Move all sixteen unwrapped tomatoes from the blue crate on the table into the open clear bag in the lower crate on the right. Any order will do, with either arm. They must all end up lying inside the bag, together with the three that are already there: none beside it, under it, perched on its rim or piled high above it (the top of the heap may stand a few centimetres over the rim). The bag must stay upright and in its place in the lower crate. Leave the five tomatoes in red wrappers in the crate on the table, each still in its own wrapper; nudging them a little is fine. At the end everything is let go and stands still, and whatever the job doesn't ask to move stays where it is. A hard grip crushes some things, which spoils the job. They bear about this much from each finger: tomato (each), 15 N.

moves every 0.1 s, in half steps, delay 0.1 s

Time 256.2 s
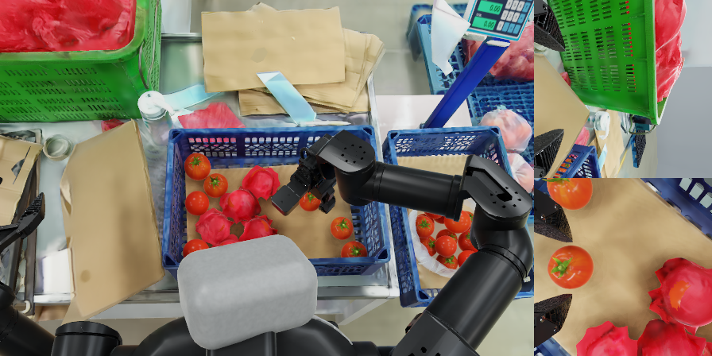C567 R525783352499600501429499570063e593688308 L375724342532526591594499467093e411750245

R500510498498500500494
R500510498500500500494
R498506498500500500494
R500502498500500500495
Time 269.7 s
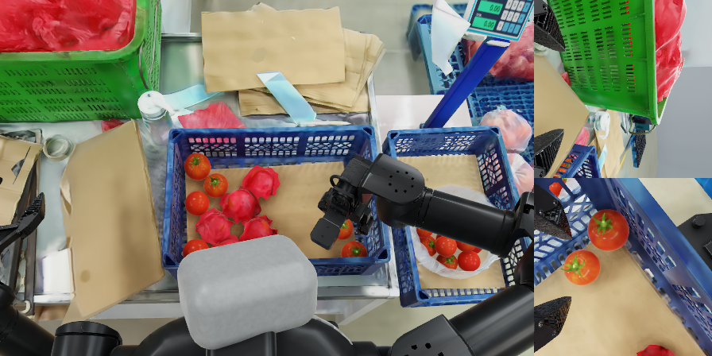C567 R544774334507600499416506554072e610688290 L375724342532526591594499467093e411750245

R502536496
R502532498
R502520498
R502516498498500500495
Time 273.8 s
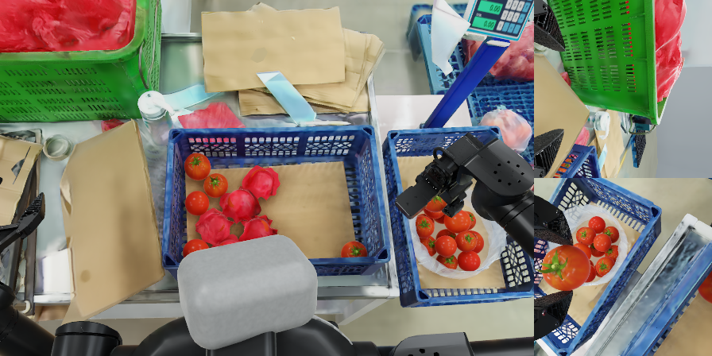C567 R598760343517599504442506582057e621679264 L375724342532526591594499467093e411750245

R560544503502512498500
R560546501502512496500
R558546501504512496500
R558548501504512498500
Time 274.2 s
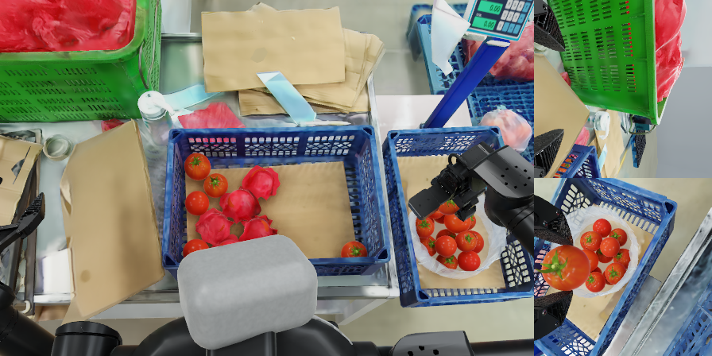C567 R609770345519598506449505586057e621680263 L375724342532526591594499467093e411750245

R558548501502512498500
R558548501502510498500
R554548505502510498500
R556548503502510496500
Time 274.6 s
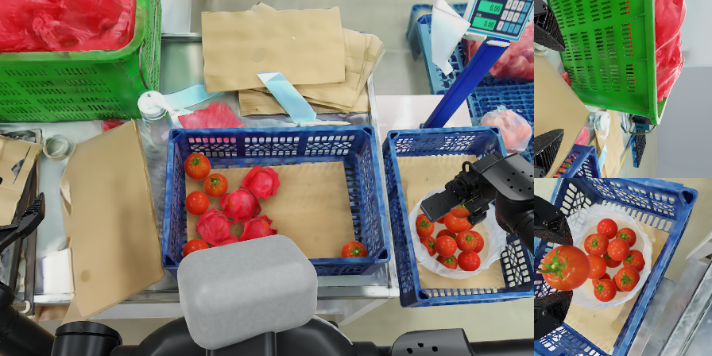C567 R621779345520598507456503590057e621681264 L375724342532526591594499467093e411750245

R554550503502510496500
R552552501502510498500
R552552501502510498500
R552552501502510498500
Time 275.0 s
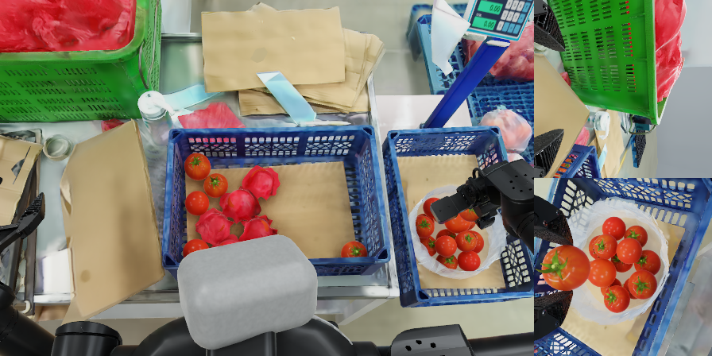C567 R631789347522597508462501592057e620684267 L375724342532526591594499467093e411750245

R550554500502510498500
R548556500502508498500
R548556500502508498500
R548556498502508498500
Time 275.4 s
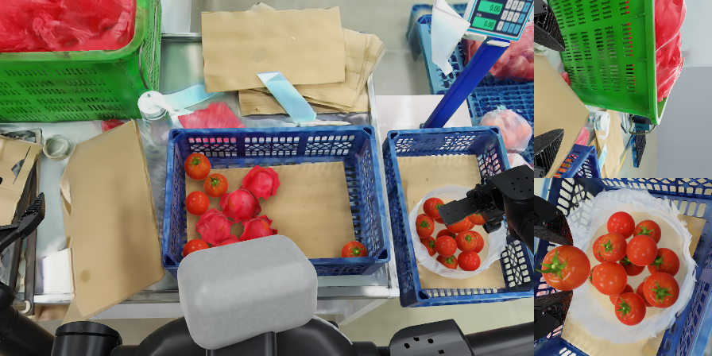C567 R641800347524597509467499595057e618688272 L375724342532526591594499467093e411750245

R546558498502508500500
R542560498e479544529
R540560500e474550531
R524538501
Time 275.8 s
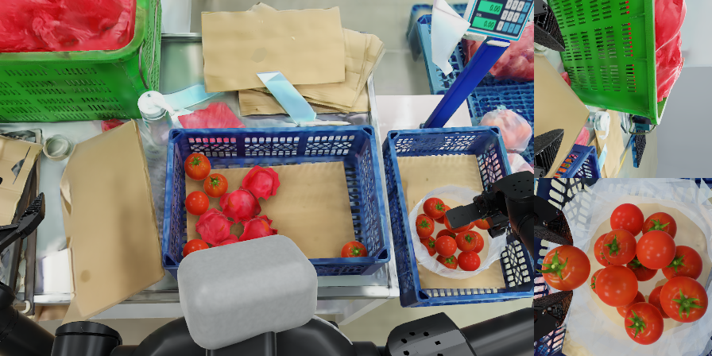C567 R649812348524597509470498595057e615694278 L375724342532526591594499467093e411750245

R514532501
R512534505
R508538502
R508528498
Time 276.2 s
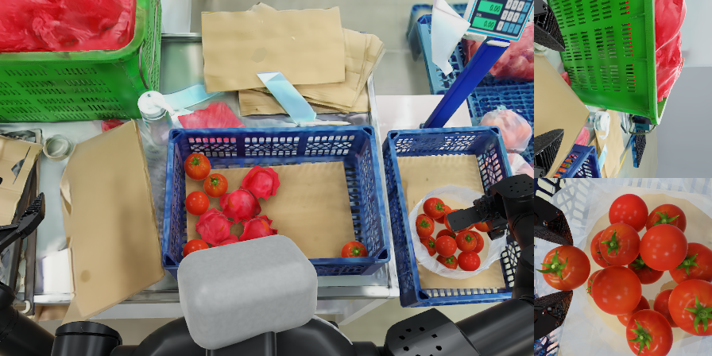C567 R651819348524597509470498595057e610701283 L375724342532526591594499467093e411750245

R506522500
R506520500
R504518500
R504514500
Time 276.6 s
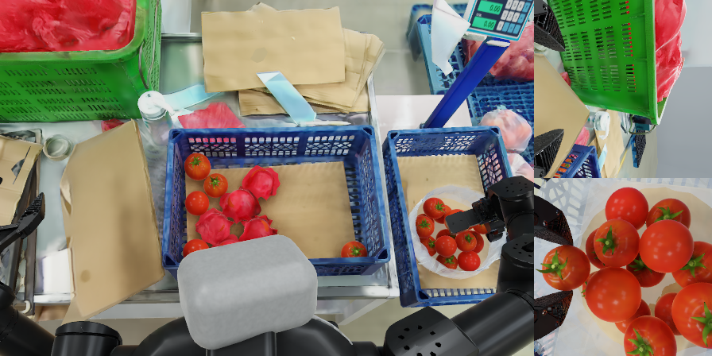C567 R652824348524597509470498595057e606705286 L375724342532526591594499467093e411750245

R504514500
R502514502
R502514502
R502508500
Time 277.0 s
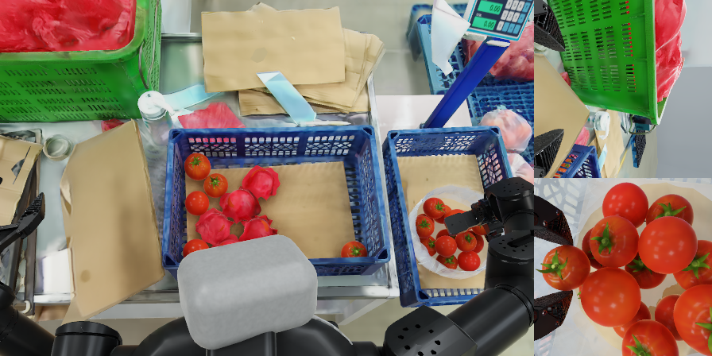C567 R653826349524597509470498595057e604708288 L375724342532526591594499467093e411750245

Re502500496
hold
hold
hold
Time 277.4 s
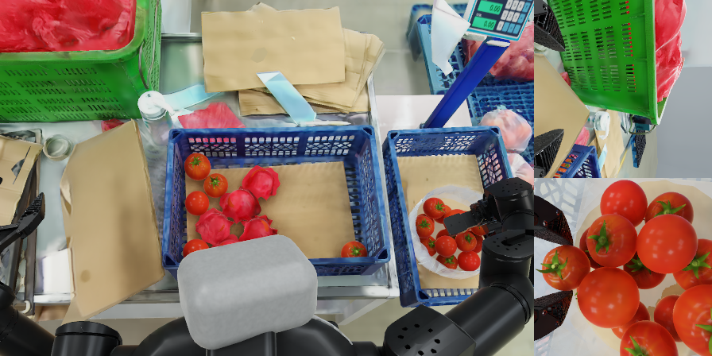C567 R653827348524597509470498595057e602709289 L375724342532526591594499467093e411750245

hold
R502498500500502498514
R502498500500502498510
R494496502500500502507
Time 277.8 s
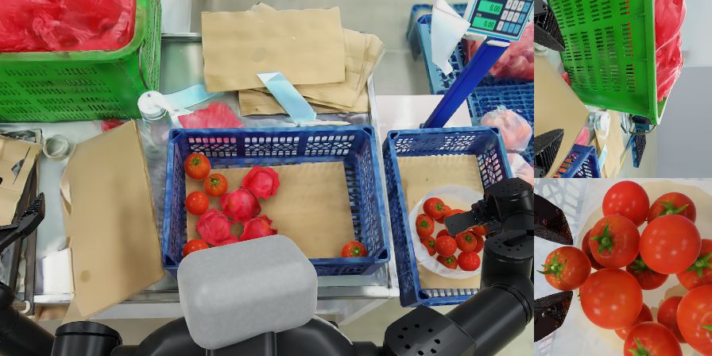C567 R653827348525596509471499596065e603709288 L375724342532526591594499467093e411750245

R496494502
R500480502
R496472502
R490448502
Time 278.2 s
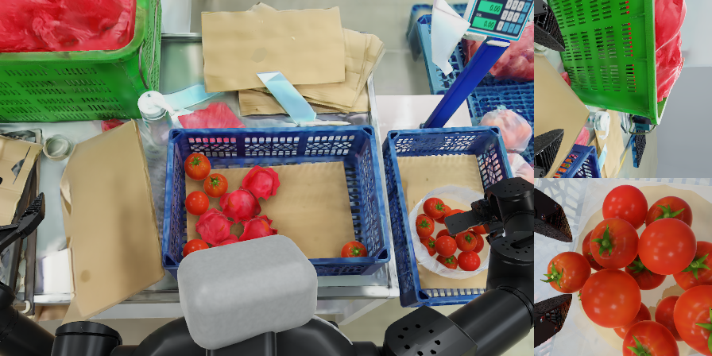C567 R653824348525597508472499596066e607704285 L375724342532526591594499467093e411750245

R482430501
R462410500
R442402497
R426402498
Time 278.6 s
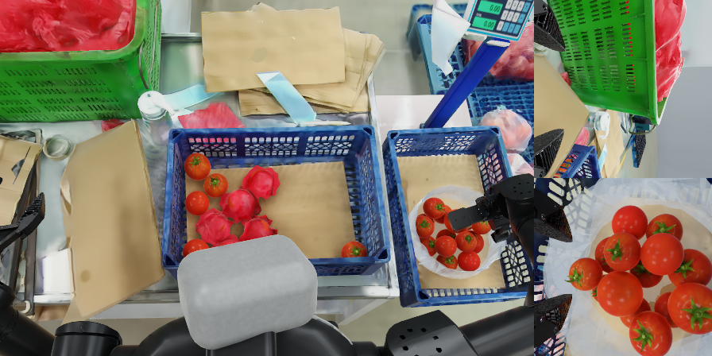C567 R647808345525597507472500596066e616693275 L375724342532526591594499467093e411750245

R424404496
R430414499
R440424499
R456442500
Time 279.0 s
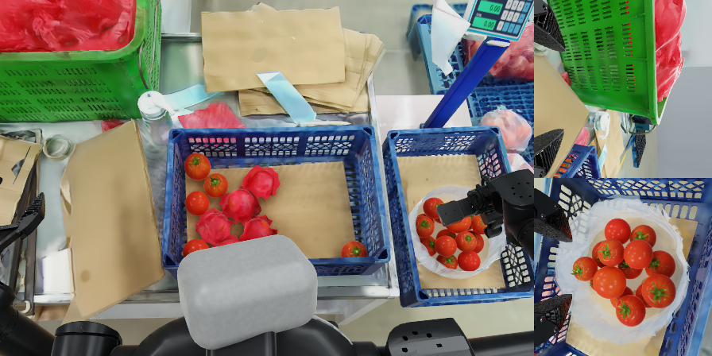C567 R635791344524597508472499596066e621685265 L375724342532526591594499467093e411750245

R468454500
R484474501
R494488504
R498496500
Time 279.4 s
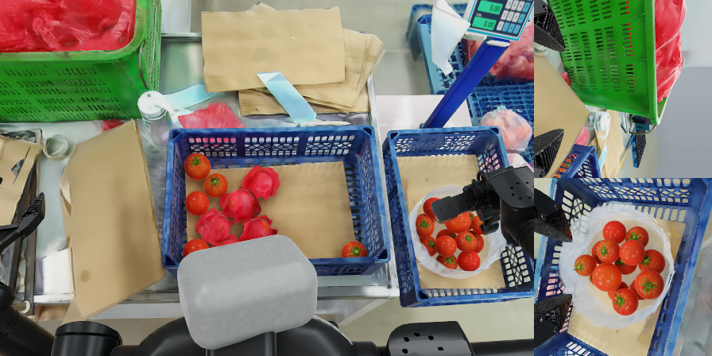C567 R631786344524597509471499596066e621682262 L375724342532526591594499467093e411750245

R498496500
hold
R498496500
hold
hold
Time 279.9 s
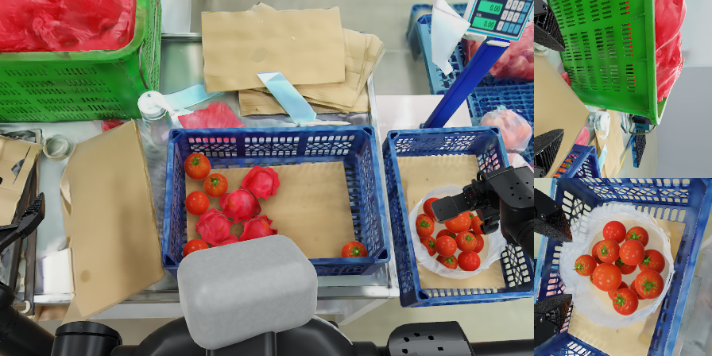C567 R631785344524597509471499596066e621682262 L375724342532526591594499467093e411750245

hold
hold
R494486500500500500513
R488472499500500500513
R476450503500494500510
